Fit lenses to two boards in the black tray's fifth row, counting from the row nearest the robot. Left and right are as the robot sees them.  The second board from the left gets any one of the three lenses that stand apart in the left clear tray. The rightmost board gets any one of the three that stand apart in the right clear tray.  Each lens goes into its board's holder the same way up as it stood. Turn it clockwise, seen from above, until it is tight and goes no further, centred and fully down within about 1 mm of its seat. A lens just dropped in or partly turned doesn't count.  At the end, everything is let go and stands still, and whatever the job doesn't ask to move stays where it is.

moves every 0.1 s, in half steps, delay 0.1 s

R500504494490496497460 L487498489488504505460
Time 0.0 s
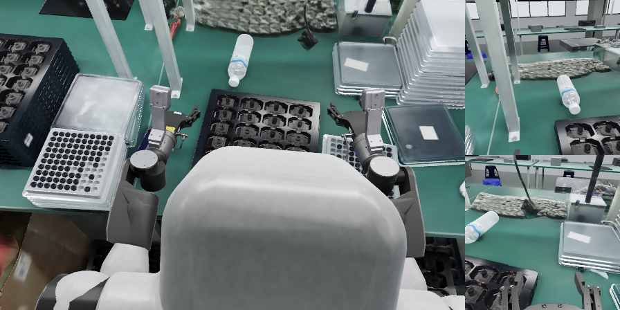C558 R571687407495527596600497506064e576683264 L458694413519532593598502479065e432683273

R499508486479492493460 L474498476475508510460
R501502482473488492465 L457484467469512514465
R501504480469486490484 L453482463465514517485
R501506480465484489494 L441480458461514519494
R498508478463484487500 L437480454459516519500
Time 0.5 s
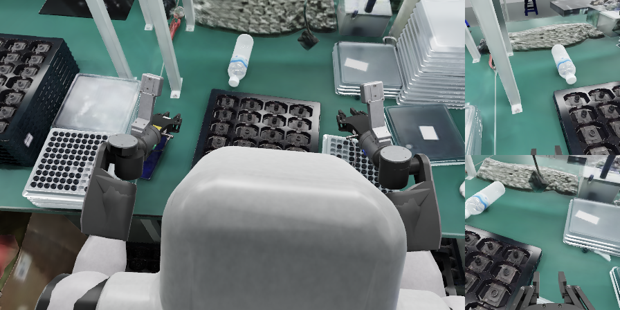C558 R571692401488555583598493519024e586679271 L448695402524565572594504465024e415673278

R502508478461484487500 L428480449459516521500
R500512478459482487500 L426482447460514523500
R504516478459482485500 L411494434456516527500e326292533
R506518477461482485500 L394502422452516528500e359280524
R522534468454484479500e635326570 L374502421456510529500e402302505
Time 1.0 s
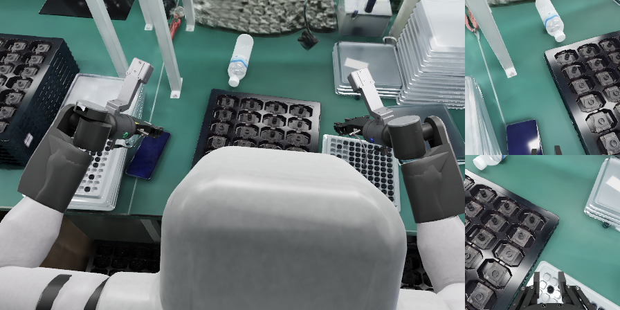C558 R567695396481577561594495535024e602664283 L437693388525586544587500451024e391650285

R535540461450484478500e602322577 L381496434468506524500
R546536467456488477500e563344572 L419500438475508514500
R546526477464490479500e531372564 L420502442479506512500
R531514490475492484500 L428506443485504509500
R511514491481492491500 L432506447488502507500
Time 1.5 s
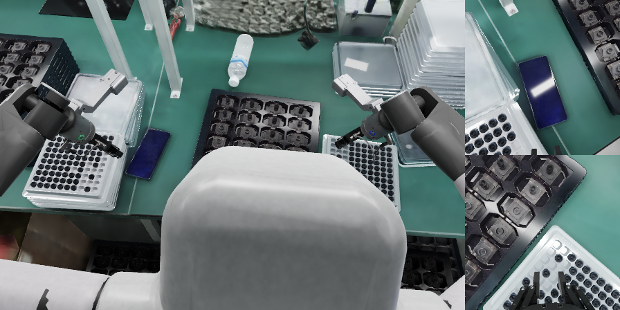C558 R571706386487596527588498548024e616636298 L413694370514597521583500445024e378620281

R503516490486494495500 L440508450490502505500
R503520488488494495500 L446512454492500505500
R501516490492496497500 L453512459
R501514492496498496500 L463510463
R500508494e499480508 L478506478
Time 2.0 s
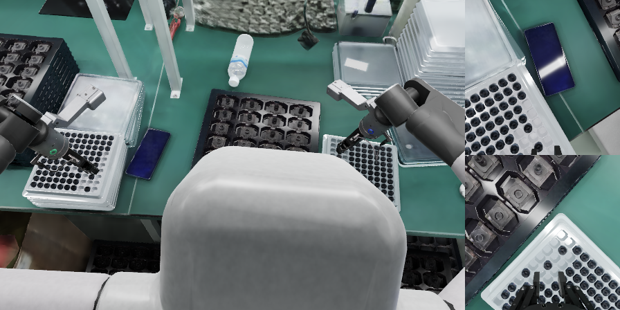C558 R571710383489598518586500551024e615629302 L402696361512598518583500444024e377611274

R500504498e501480508 L491504491
R506498504
R502498502
hold
hold
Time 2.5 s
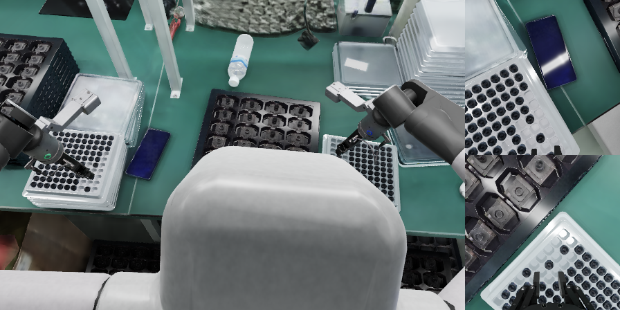C558 R571710384489598518586500551024e615628304 L401697361511598517583500444024e377610274

R500518504 L499516508
R499536508 L497532514
R496548504 L499542512
R496548500e487498515 L499544508
R498536498e491490515 L498532504
R504518502 L498520500
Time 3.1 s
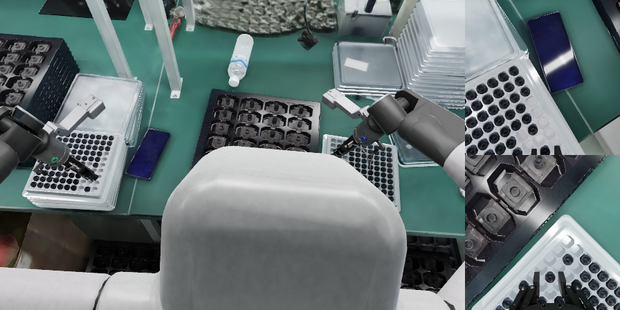C558 R571720385489598518586500551024e613629305 L401705363512598517583500444024e377614276

R500506504500500500485 L498510500500500500486
R498506500500500500485 L498506500500500500486
R498506500500500500491 L498504500500500500491
R498504500e497484508
R496502498e497478510
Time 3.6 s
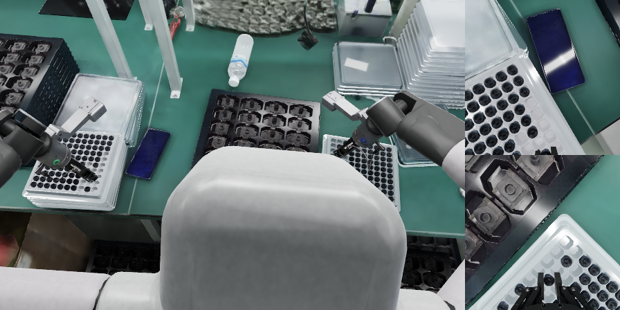C558 R572720385489598518586500551013e613628306 L401706363512598517583500444014e377615276

hold
R498498498500498498506 L500498500500500500506
R496496498 L500496500
R496484500 L500484500
R498472502e502472504 L498472500
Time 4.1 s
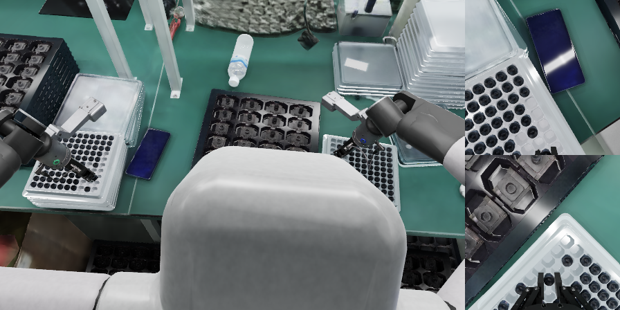C558 R571719384490598517586500551013e613624307 L401705362512598517583499444014e377614276

R498460504e504464502 L498460504
R506456504 L498456504
R504472504 L498470504
R502490502 L498488502
hold
